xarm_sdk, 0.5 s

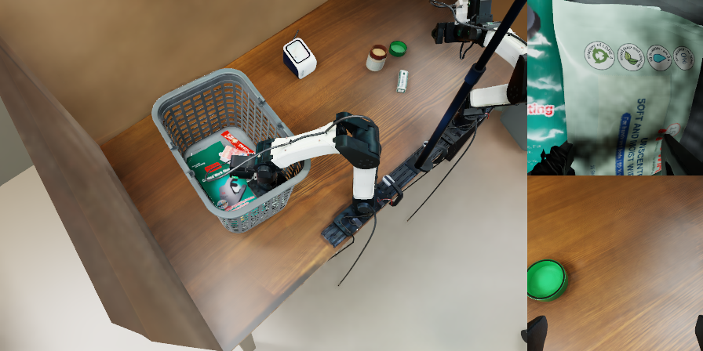R 253 -419 158, 62 -41 -66, -55 -83 0, 100. L 224 450 55, 4 -5 -100, -12 -99 5, 49. Camera -178 797 1194, 36 -30 -89, -65 -76 -1
right.set_servo_cartesian([253.4, -419.5, 157.9, 179.8, -48.4, -33.2])
right.set_gripper_position(842)
left.set_servo_cartesian([224.0, 449.7, 54.9, 177.3, -2.6, -7.0])
left.set_gripper_position(412)

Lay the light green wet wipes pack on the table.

right.set_servo_cartesian([253.5, -419.2, 157.8, 179.8, -48.4, -33.2])
right.set_gripper_position(850)
left.set_servo_cartesian([230.2, 452.2, 86.7, 177.0, -2.9, -7.0])
left.set_gripper_position(350)
